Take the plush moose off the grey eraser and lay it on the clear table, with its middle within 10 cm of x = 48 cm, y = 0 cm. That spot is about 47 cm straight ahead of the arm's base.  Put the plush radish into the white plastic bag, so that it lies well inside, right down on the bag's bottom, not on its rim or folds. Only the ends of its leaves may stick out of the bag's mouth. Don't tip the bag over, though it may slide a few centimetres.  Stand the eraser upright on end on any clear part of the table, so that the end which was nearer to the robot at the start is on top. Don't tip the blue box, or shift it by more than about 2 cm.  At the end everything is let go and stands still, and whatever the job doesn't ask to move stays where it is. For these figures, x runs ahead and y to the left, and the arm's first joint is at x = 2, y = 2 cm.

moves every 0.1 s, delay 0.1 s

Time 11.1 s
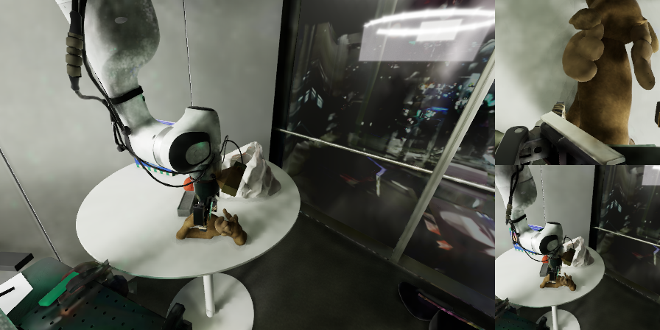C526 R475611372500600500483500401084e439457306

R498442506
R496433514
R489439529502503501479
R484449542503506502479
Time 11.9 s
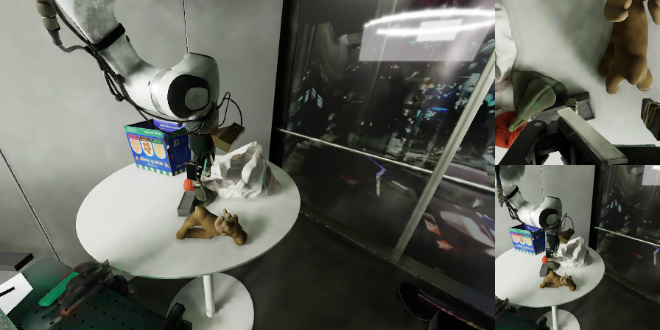C526 R467583389491599507472504404063e434452294

R476522587507531521500
R478525587507531521500
R485533573506526517500
R492539560505521513500
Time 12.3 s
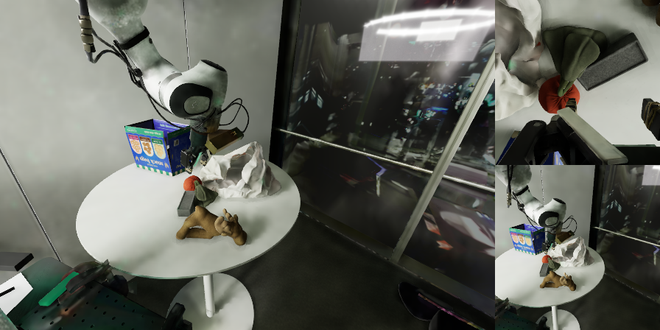C526 R457584412473594521446503416063e436457306

R501535539502514507500
R506527525501509503500
R508518516501506501500
R508512512501505500500
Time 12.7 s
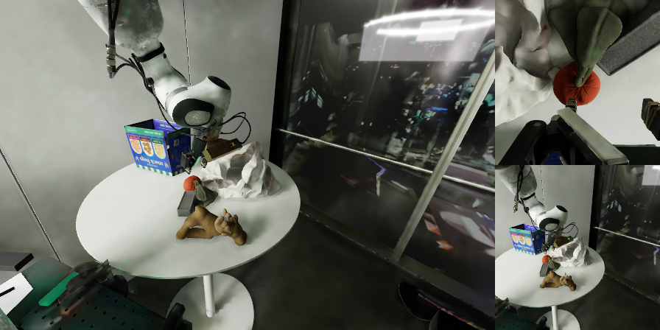C526 R454591421467591526437499423063e438462315

R507510510501505500500
R506510509501505500500
R505511507500504500500
R504510505
